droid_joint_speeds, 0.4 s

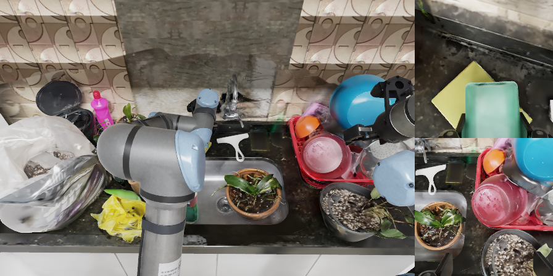R joints -71 -52 -113 -78 82 15, 364 -359 413, 47 2 -88, 3 -100 -1, 88. L joints -100 -127 -88 -40 99 -28, 714 84 56, 29 11 -95, 33 -95 -1, 57. Camera -155 46 957, 70 0 -72, 1 -100 0

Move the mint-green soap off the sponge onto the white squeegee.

[0.00, 0.00, 0.00, 0.00, 0.00, 0.00, 0.00, 0.00, 0.03, -0.05, 0.02, -0.30, 0.91, 0.80]
